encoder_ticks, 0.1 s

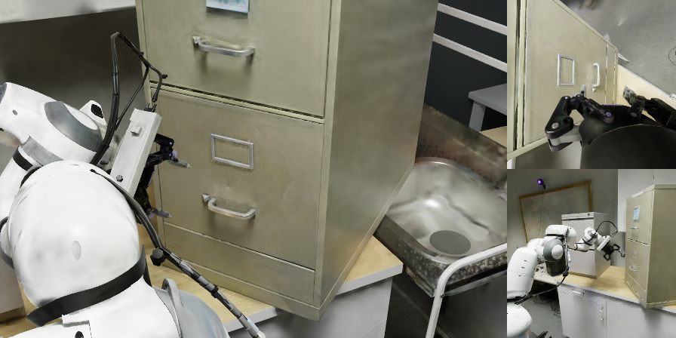R joints -5 24 4 -76 -52 109 -21, 734 -209 297, 18 -73 -66, -47 52 -71, 80. Camera -131 -15 838, 81 -32 -49, -37 -93 0
1992,2326,2090,1185,1455,3285,1806,80

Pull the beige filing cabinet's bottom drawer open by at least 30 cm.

1995,2325,2087,1184,1455,3284,1807,80
